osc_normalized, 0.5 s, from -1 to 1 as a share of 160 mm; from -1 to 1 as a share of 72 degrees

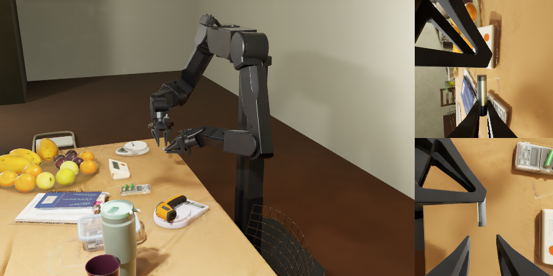R 402 -53 132, 8 43 -90, 100 1 9, 29. L 394 4 123, 85 -34 -40, -43 -1 -90, 8. Base. Camera 833 1705 817, -32 -88 -34, -94 34 0

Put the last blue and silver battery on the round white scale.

[0.008, 0.194, 0.013, 0.018, -0.016, 0.001, 0.39, 0.000, 0.000, 0.000, 0.000, 0.000, 0.000, 0.95, 0.000, 0.000, 0.000]
